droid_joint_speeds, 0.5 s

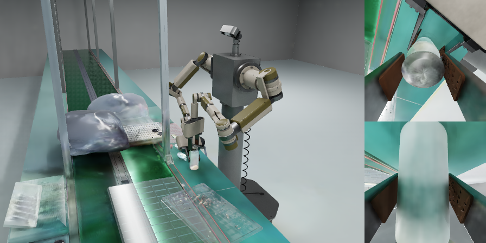R joints -55 65 -101 -135 -18 -11, 291 90 60, 8 87 -50, -100 8 -1, 56. L joints 23 76 -113 -66 93 -36, 293 86 138, 1 0 -100, -89 -46 -1, 49. Camera 944 1678 924, -32 -88 -34, -94 34 0

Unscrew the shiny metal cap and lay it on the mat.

[0.00, 0.00, 0.00, 0.00, 0.00, 0.00, 0.58, -0.01, -0.01, -0.01, 0.00, 0.00, -0.78, 0.64]
